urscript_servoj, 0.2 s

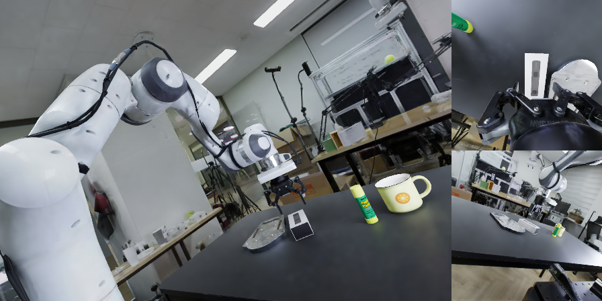R joints 1 49 5 -90 -5 139 -25, 693 64 81, 0 0 -100, -54 84 0, 85. Camera -54 -478 339, 72 69 6, 64 -63 -44
servoj([0.0168, 0.8511, 0.0883, -1.5691, -0.0884, 2.4211, -0.4301])
rq_move(0)

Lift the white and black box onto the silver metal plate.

servoj([0.0138, 0.8584, 0.0901, -1.5585, -0.0909, 2.4160, -0.4361])
